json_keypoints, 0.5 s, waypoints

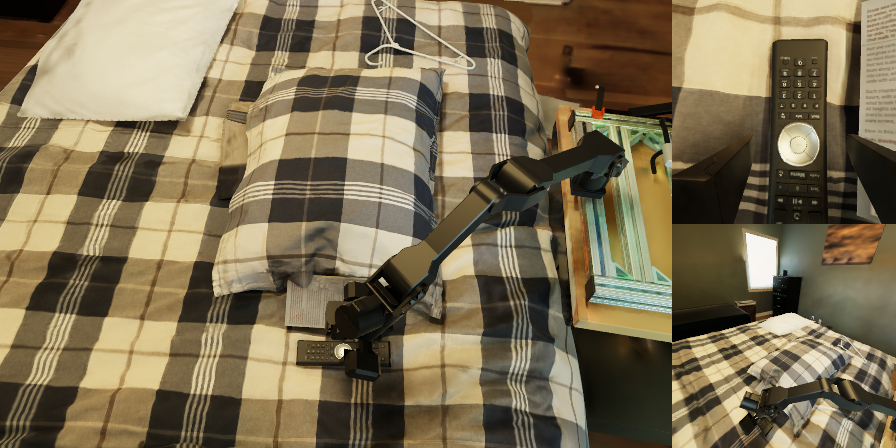R 447 404 74, 43 10 -89, 18 -98 -2, 62. Camera 381 857 1084, 11 -59 -80, -98 -18 0
{"arm": {"points": [395.2, 391.5, 181.8, 440.0, 444.0, 75.5, 454.8, 363.8, 73.5]}}

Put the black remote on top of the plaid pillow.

{"arm": {"points": [388.3, 398.9, 138.5, 435.2, 448.5, 31.1, 448.8, 364.9, 31.9]}}
